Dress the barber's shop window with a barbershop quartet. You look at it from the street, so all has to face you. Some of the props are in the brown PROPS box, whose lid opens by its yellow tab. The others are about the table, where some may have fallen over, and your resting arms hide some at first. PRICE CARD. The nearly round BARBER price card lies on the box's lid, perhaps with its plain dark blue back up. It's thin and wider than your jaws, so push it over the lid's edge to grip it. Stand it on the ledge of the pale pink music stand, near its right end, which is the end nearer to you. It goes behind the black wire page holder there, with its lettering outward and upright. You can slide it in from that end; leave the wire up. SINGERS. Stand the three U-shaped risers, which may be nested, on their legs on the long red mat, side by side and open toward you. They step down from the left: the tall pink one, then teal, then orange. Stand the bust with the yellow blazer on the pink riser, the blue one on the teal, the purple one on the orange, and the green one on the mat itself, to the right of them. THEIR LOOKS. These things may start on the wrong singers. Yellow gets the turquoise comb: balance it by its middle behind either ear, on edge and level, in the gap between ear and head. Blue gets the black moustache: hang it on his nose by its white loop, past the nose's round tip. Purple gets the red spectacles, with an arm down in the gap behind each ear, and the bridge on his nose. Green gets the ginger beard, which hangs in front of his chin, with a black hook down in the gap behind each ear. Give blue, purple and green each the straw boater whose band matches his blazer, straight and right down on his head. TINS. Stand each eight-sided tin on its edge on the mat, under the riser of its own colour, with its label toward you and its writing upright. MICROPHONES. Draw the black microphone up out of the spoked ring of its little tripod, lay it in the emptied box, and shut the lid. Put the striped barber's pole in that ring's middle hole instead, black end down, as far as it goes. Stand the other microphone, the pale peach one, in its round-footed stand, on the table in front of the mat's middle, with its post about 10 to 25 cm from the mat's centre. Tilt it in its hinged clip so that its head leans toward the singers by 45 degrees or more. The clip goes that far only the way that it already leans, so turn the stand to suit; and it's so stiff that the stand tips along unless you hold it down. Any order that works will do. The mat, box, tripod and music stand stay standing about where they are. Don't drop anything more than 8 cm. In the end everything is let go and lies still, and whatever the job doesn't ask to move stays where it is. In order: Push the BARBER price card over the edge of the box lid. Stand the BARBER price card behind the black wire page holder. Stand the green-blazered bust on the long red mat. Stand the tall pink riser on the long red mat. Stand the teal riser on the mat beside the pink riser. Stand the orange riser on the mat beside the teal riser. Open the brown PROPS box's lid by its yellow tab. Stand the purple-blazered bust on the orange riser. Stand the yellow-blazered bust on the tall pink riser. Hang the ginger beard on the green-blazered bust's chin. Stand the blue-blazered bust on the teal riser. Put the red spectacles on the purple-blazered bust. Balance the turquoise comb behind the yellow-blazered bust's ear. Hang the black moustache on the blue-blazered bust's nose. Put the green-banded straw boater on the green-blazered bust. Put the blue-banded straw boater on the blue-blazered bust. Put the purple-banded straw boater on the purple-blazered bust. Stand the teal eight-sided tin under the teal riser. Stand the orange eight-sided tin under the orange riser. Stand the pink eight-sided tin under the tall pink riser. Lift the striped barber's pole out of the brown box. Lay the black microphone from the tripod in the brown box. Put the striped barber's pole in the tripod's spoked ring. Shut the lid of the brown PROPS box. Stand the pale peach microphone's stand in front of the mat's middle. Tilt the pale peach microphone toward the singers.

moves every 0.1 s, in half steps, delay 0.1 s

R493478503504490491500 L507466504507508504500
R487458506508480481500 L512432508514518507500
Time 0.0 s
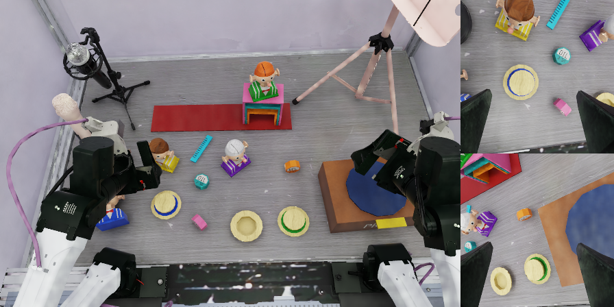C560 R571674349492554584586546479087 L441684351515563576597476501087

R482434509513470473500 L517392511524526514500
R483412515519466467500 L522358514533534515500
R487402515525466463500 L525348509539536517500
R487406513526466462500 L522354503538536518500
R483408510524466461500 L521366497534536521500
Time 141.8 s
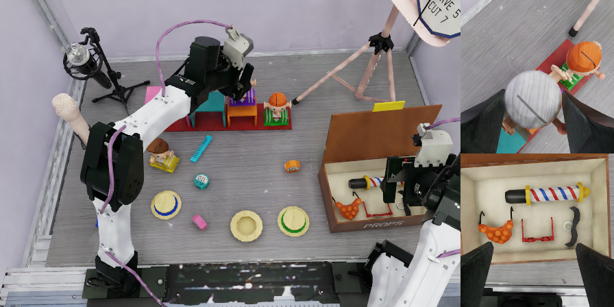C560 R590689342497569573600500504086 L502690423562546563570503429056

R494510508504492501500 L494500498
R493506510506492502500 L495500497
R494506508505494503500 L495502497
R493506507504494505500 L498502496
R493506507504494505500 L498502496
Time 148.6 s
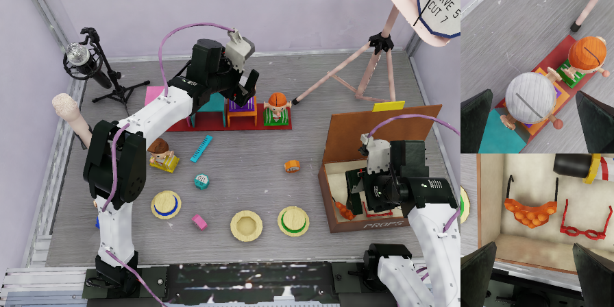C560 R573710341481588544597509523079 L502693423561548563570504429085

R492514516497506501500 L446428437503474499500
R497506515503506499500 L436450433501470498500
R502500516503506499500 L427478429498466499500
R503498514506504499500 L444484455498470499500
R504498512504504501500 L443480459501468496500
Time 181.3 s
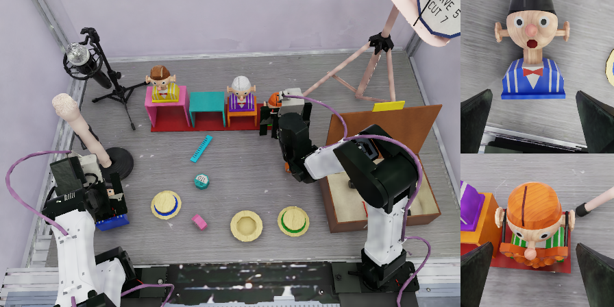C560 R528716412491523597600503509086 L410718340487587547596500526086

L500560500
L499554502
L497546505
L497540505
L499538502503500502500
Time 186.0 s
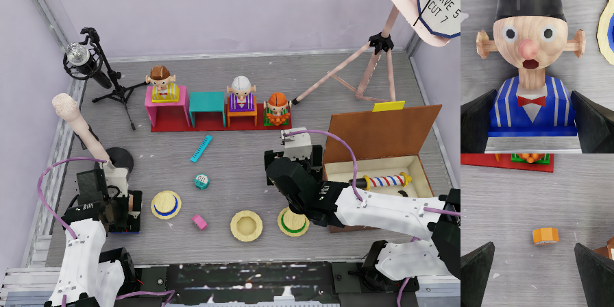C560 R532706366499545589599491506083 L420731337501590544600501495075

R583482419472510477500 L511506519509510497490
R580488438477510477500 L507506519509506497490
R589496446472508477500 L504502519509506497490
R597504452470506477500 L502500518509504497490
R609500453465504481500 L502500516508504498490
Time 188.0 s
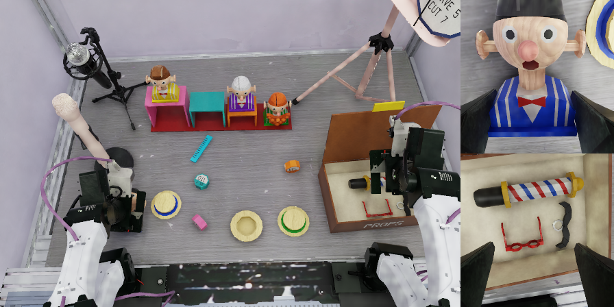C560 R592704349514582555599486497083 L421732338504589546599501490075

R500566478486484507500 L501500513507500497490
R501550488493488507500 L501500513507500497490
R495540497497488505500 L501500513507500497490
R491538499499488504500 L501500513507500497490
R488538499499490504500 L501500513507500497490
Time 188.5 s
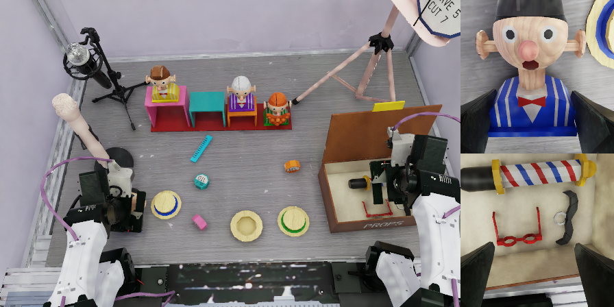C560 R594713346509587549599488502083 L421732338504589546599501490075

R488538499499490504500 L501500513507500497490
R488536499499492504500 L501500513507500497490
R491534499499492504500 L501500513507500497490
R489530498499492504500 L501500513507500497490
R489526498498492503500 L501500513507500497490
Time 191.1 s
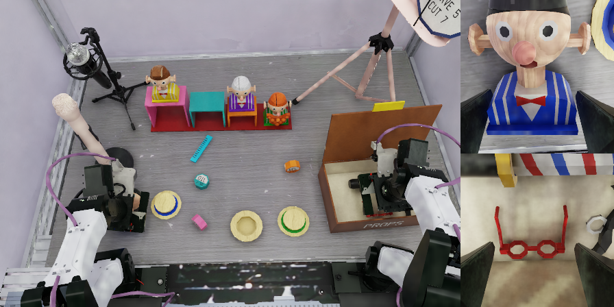C560 R591730342499596526600499509083 L421733336502594535599502489085

R499512487489500502500 L496478509493494503500
R499506490493500500500 L496478509492494502500
R500500493 L496480509491494503500
R499498494 L498482511487494501500
R500498493 L497482512487494501500
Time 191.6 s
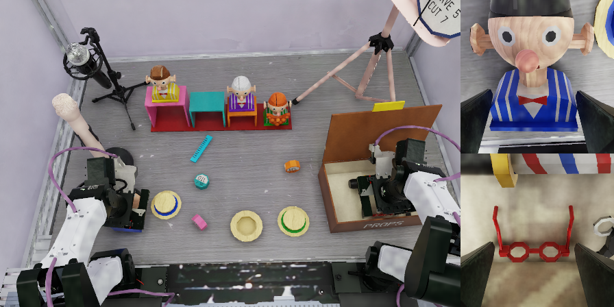C560 R590732341497598522600501509083 L421732336501597526599502489085

R500498493 L496486509486494503500
R500498493 L496484509486494503500
R500498493 L498484511486494503500
R500500493 L497486508486494503500
R500500493 L497486508485494504500
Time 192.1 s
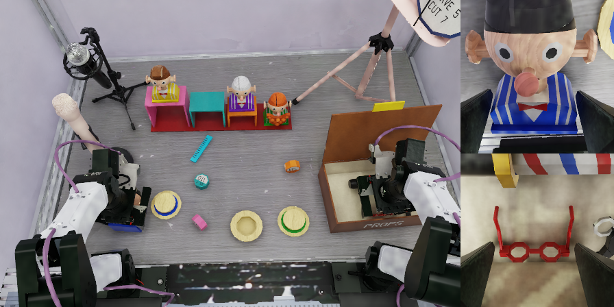C560 R590732341497597522600500509083 L421733336500599515599502489085

R500500493 L497488508485494504500
R500500493 L498492506487496501500
R501500496 L499496504489496498500
L501494503492496497500
L501492506
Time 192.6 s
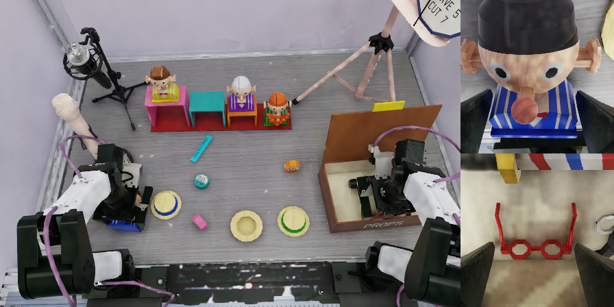C560 R590732340497598521600501509083 L421734335499600506599502488085

L499486509
L498484511
L498484511
L498484511
L499486509
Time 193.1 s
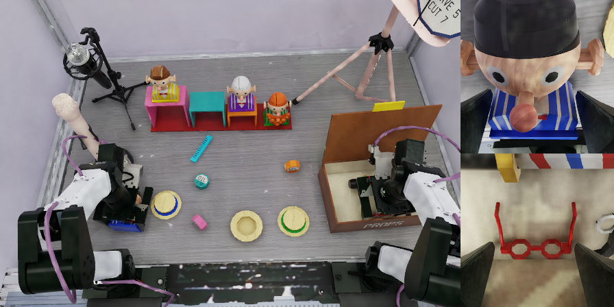C560 R590732340497598521600501509083 L421733336499600505599502488085

L501492503
hold
hold
hold
hold
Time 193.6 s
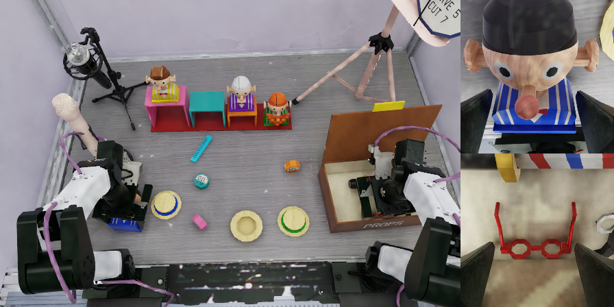C560 R590732340497598521600501509083 L421732336499600505599502489085

hold
hold
R500500500500500500460
R500500500500500500460
R500500500500500500460
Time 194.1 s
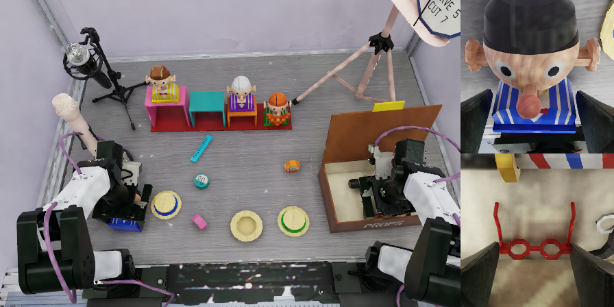C560 R590732340497598521600501509067 L421732336499600505599501490085

R500500500500500500460
R500500500500500500460
R500500500500500500460
L501502503500502500500
L501502506496502499500
R502488508508500498490 L501502506
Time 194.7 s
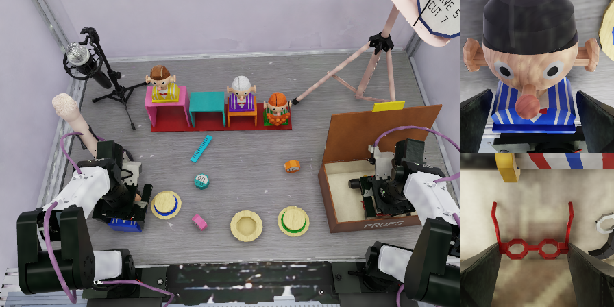C560 R590732340497598521600501509067 L421733336499600504599501490085

R503474514518500495490 L501502506
R506456523529500493490
R507444529537500491490
R508438527541500489490
R507434526541500489490
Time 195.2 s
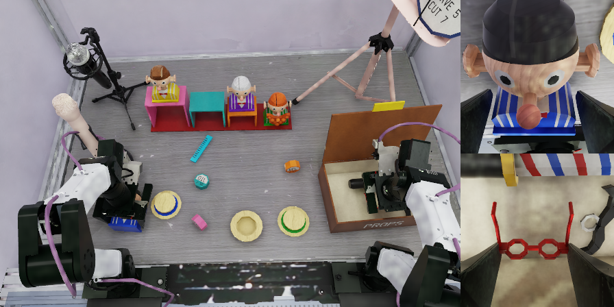C560 R591724344502592538599494509067 L421733337500600503599501490085

R501428517543500490490
R494426508544500491490
R467438488530500498490
R444454472516498508490
R432472462501498513490
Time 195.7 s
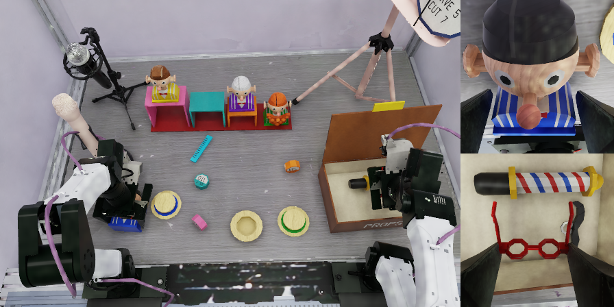C560 R588710345505578563599486509067 L421733337500600503599501490085

R427476461488502514490
R426466470487506513490
R448468484492510509490
R450472495489516505490
R448474502486518503490
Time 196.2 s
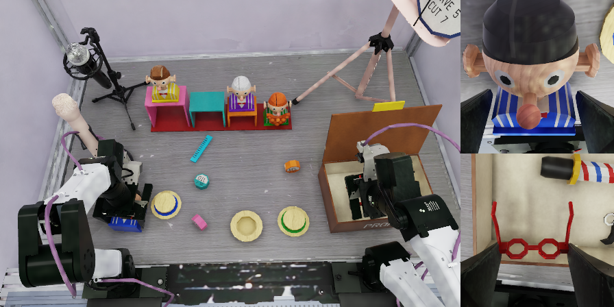C560 R573708339496583556599495516067 L421733337500600503599501490085

R440470508487512501490
R430468518489512502490
R430472525491516503490
R423472528491514503490
R416478535489510505490
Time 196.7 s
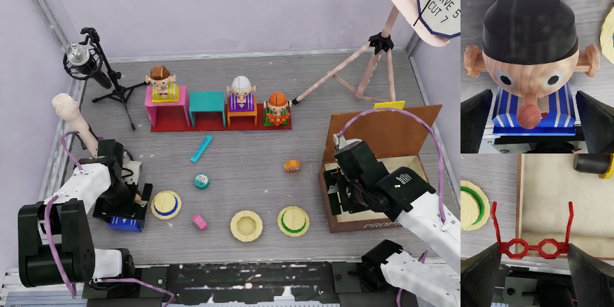C560 R559705340496590544598496518067 L421733337500600503599501490085

R414484539491508503490
R414488541489506502490
R411492546489504505490
R409496550491502506490
R409504550490500508490
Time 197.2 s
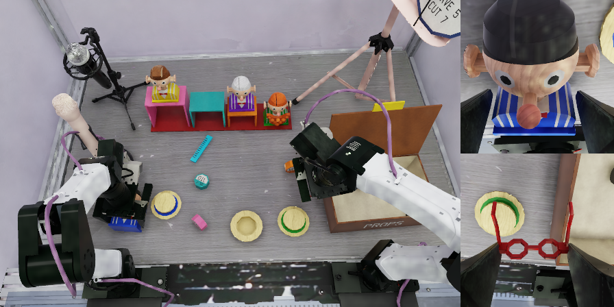C560 R544706346500595532598495517067 L421733337500600503599501490085

R406512550492496509490
R406516555492496509490
R409520557493494510490
R411526558493494510490
R415530559495494511490
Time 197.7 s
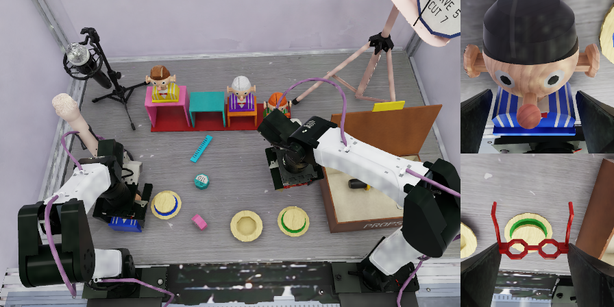C560 R531711354500597524598495519067 L421733337500600503599501490085

R425526551498494511490
R429532551499492509490
R432536555499492509490
R444524544502492508490
R451532541502490508490
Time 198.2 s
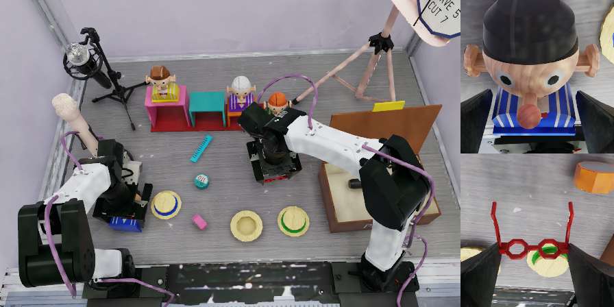C560 R521719363499598520598497520067 L421733337500600503599501490085

R459530535502490508490
R459528535503492509490
R464532532504494508490
R473528525504494508490
R478520522504494508490
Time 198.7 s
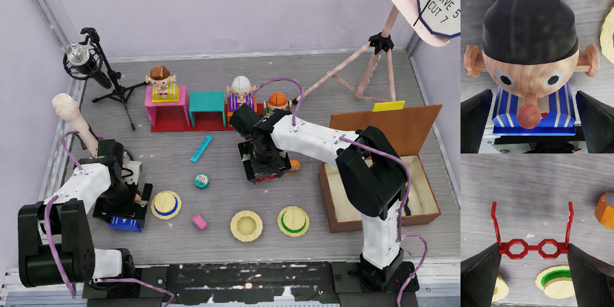C560 R516727367498598518597498523067 L421733337500600503599501489085

R483520518503494507490
R488522511502496504490
R492524509
R494526506
R496530502
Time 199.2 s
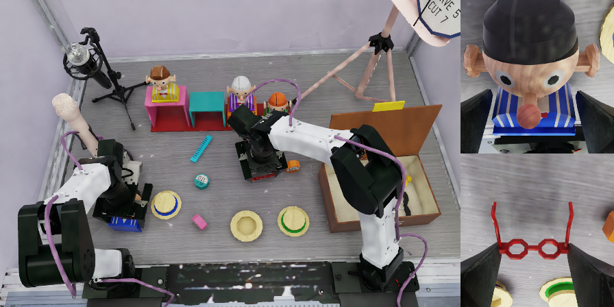C560 R514729368496598520597499523067 L421733337500600503599501489085

R499532502
R499526502
R498518503
R498512503
R498510503
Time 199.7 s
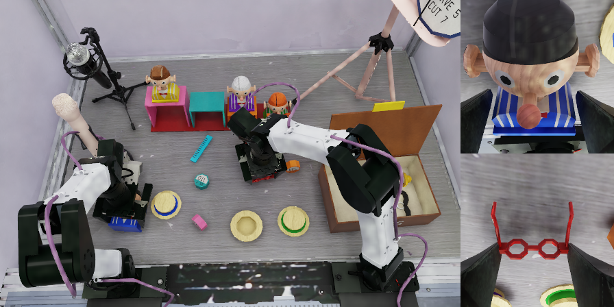C560 R514732368496598520597499523067 L421733337500600503599501489085

R499510502
R499510502
R500510500
R500510500
R500506500
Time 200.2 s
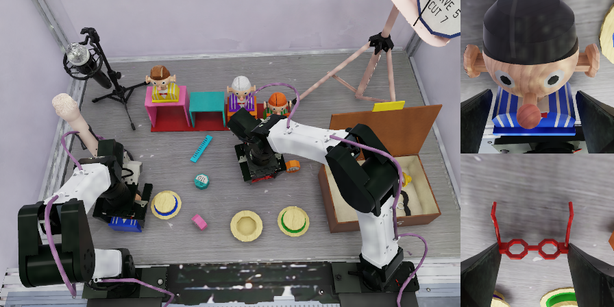C560 R514733369496598520597499524067 L421733337500600503599501489085

R498502499
hold
hold
hold
hold
R501500498500500500521 L500500500500500500460
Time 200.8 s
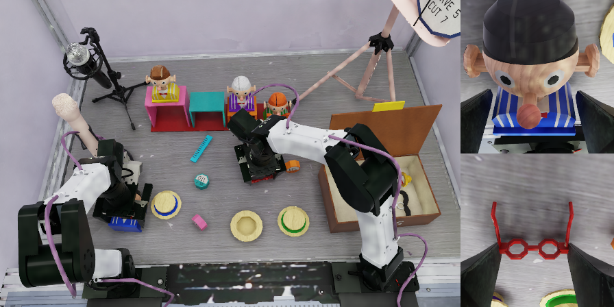C560 R513733369495598520597500525067 L421733337500600503599501489085

R501500498500500500521 L500500500500500500460
R501500498500500500520 L500500500500500500460
R500498500 L500500500500500500460
R499496502 L500500500500500500460
R499496502 L500500500500500500460
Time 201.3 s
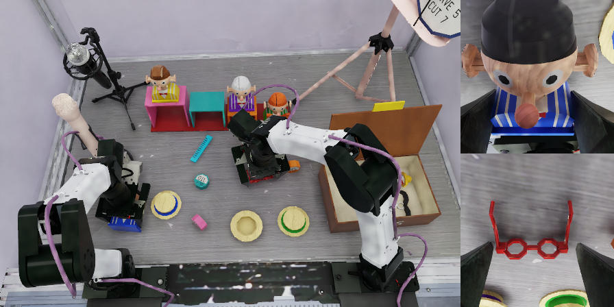C560 R514734368496598520597499525086 L421733337500600503599501489072

R499496502
R499496502
R499496502
R498470503508500503500 L502484497
R496446502514500504500 L507468493
R495420504528502509500 L519440503503500495490
R496398507540502512500 L531416511508498491490
R496404507544504513500 L546422528513496485490
R494420516547506512500 L555438540516494480490
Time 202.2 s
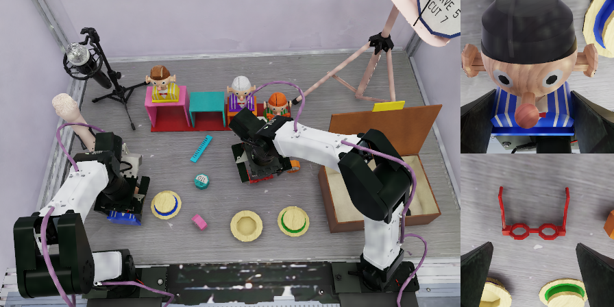C560 R513723367490595530596501527086 L423723342502599511599500487072

R495444518543508512500 L556458542516492477490
R498460518544510510500 L559466549518490476490
R496462521544510513500 L560466562527490475490
R492460523543510515500 L556470564529490478490
R488460528548510518500 L559468578539490481490
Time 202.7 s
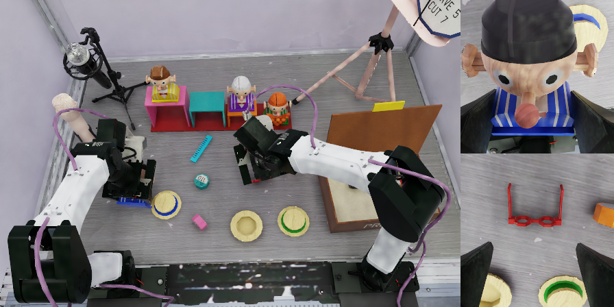C560 R514719366487588546596500527086 L431718348511597521599491489072

R486466529553512518500 L561464589548488482490
R488472525544510517500 L550466577542490485490
R486474529545510518500 L549470578548488486490
R485474533548512522500 L548478576548486489490
R487482530549512521500 L553484579556484492490
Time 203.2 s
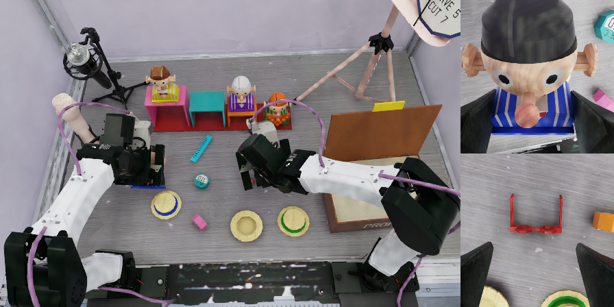C560 R514719366482576562596500527086 L440713360517590541598487488072

R487484527549510521500 L552484581561482495490
R483480529548510522500 L544484585564480497490
R484480530546510521500 L542478588569478498490
R483480529542510521500 L539472589570478499490
R484482528538508518500 L539464589573476499490
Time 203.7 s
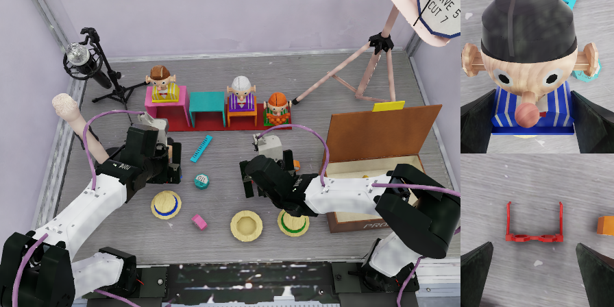C560 R514724366479560577597502525086 L451716368515574565599492486072

R487488527535508516500 L537458588576476498490
R490494522530508513500 L535458584576476498490
R491488521524508511500 L533458577575478500490
R491478518518506509500 L532450574575480500490
R492474516516506508500 L533436573578482499490
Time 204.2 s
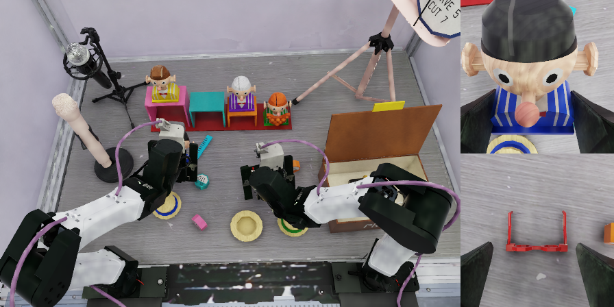C560 R513726368477550583597504525086 L459718377509551585599502488072

R496478514513506506500 L531426569578484499490
R498482511509506504500 L536404572577486496490
R500486507508506503500 L540388573578488495490
R501490506506506502500 L526392558564488490490
R499492504506504502500 L525376560554488483490
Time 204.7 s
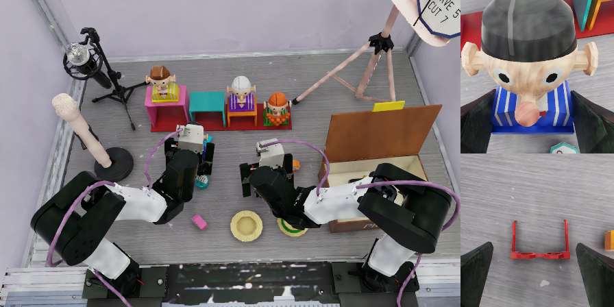C560 R512724369477547585597505524086 L466716386507528596598513489072

R501496503 L524360564546488478490
L530350573542490477490
R503504499 L526360576533490476490
R501506498 L519378573523492477490
R501506498 L511396570512492479490
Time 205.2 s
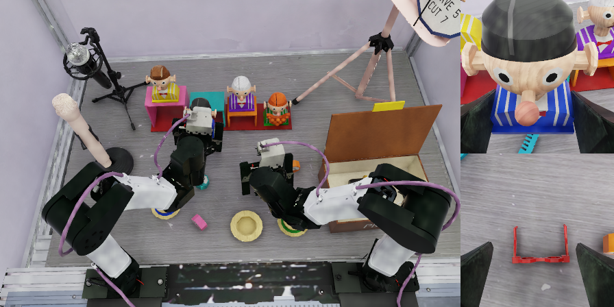C560 R512723370478544587597506522086 L474696398506508599599509493072

R501504498 L504430580513492480490
L504458587517494478490
L504482594522496478490
L504500587523498480490
L505484575527500477490
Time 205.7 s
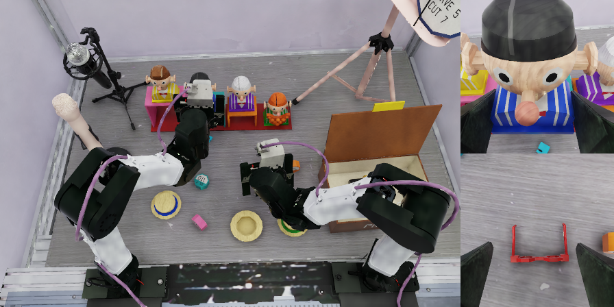C560 R512723370478544587597505522086 L473695411501508600600507498072

L508458563534502475490
L509442554537502474490
L508436546537500474490
L505442535532500478490
L505450525525500481490
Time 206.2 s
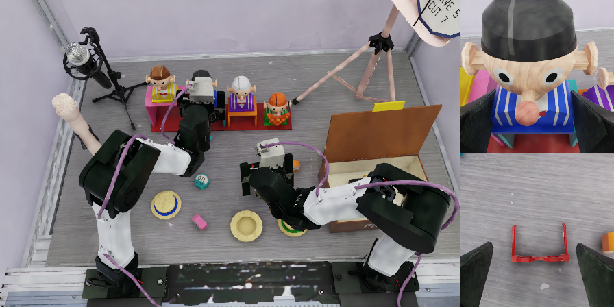C560 R512723370478544587597505522086 L473702421502504600600504498072

L503452521523500484490
L501454520520500485490
L501458520520498485490
L501462520519498486490
L501460520519498486490
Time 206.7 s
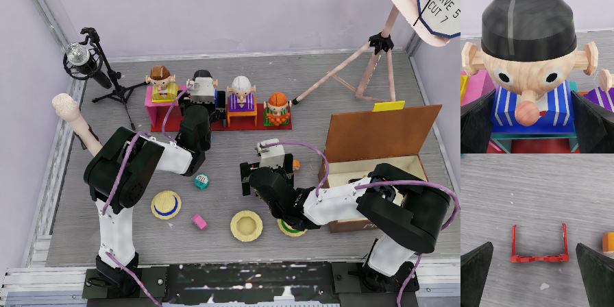C560 R512723370478544587597505522086 L474704422502504600600504498072

L501454517520498485490
L500448514520498485490
L500444514521498483490
L500444514521498483490
L500444514521498483490
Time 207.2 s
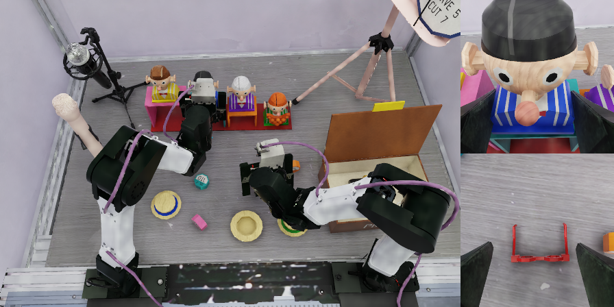C560 R512723370478545587597505522086 L474705423502505600600504498072

L500446514520498485490
L499456509518500488490
L499470504514500490490
L502482501509500494490
L503492499
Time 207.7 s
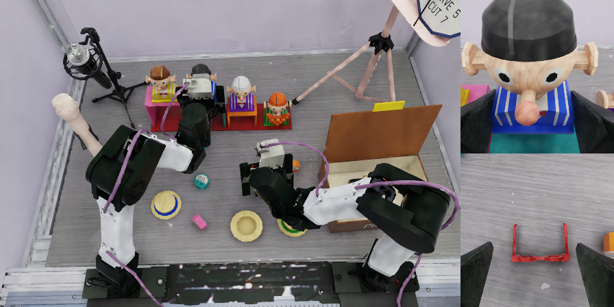C560 R512723369478545587597505523086 L474698425501495600600498499072

hold
L501508498
L501510498
L501508498
L501506498
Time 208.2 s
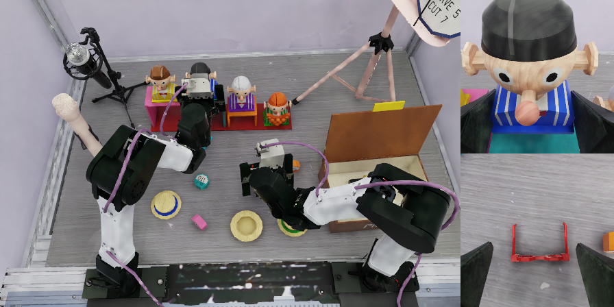C560 R512723369478545587597505523086 L474698425501494600600497499072

L501504498
L501504498
L501504498
L501504498
L501504498
L499504497
L498504499
L498504499
L498504499
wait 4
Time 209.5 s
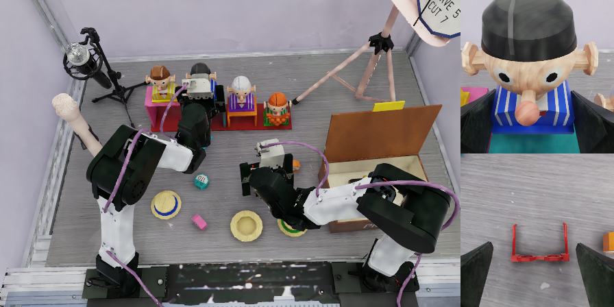C560 R512723369478545587597505523086 L474698425501495600600497499072

hold
R501514498498500496500 L507514497497500501490
R502528497496500492500 L511526495494502501490
R502528497496500492500 L511528495493500503490
R505536496494500491500 L508538496491500503490
R505536496494500491500 L508542496491500503490
R503534495494500491500 L508538496492500502490
R503534495494500491500 L506536494492498502490
R503534495494500491500 L506532494493498503490
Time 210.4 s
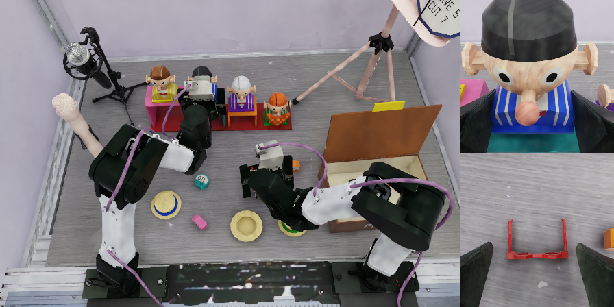C560 R513727369479547586597502522086 L474703425501499600600499499072

R503534495494500491500 L506528494494498501490
R502528497494500494500 L506530494494498501490
R502522497496500495500 L503532495493498500490
R499518497 L503530495494498501490
R499516497 L501524496
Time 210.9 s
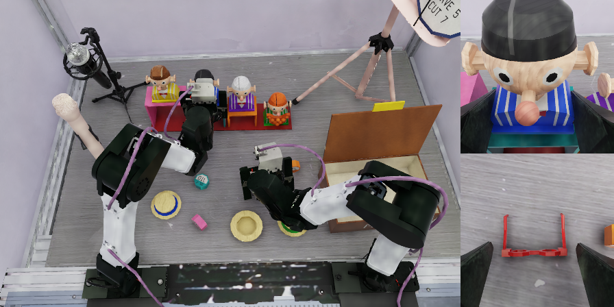C560 R513729369480549585597501522086 L475705424502501600600501498072

R499516497 L502520497
R499516497 L501516496
R498514499 L501514496
R498510499 L501514496
R496502499 L501512496
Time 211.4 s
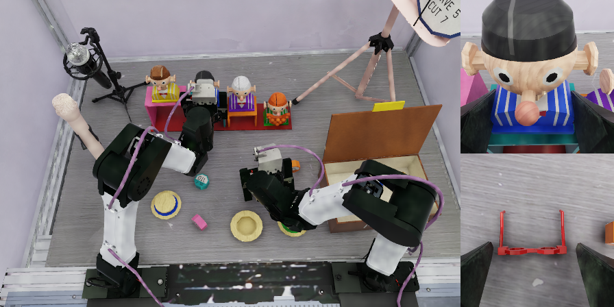C560 R514731368481550584597499523086 L475707424502502600600501498072

R494496501 L499508497
R494496501 L499504497
R494496501
R494496501
R496496502
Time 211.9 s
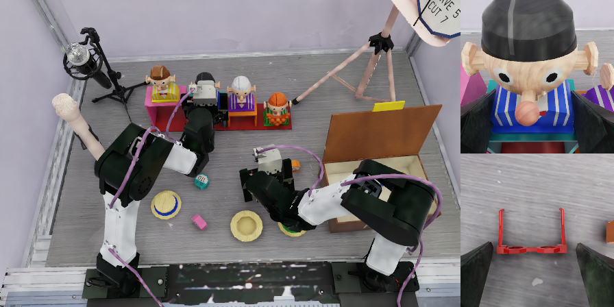C560 R514731368481551584597498523086 L475708424501503600600501499072

R496496502
R496496502
R496496502
R496496502
R496496502
R496496502
R498496503
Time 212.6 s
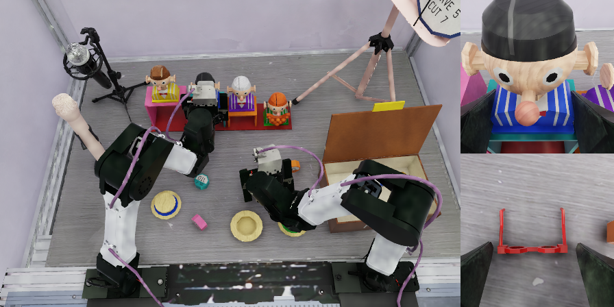C560 R514731368481550584597499523086 L475708424501503600600500499072

R499496502
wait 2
R499498502500500500460 L500502500500500500515
R499498502500500500460 L500500500500500500515
R499498502500500500460 L500500500500500500514
R502500501500500500460 L498508499
R503502499500500500460 L498512499493500503500
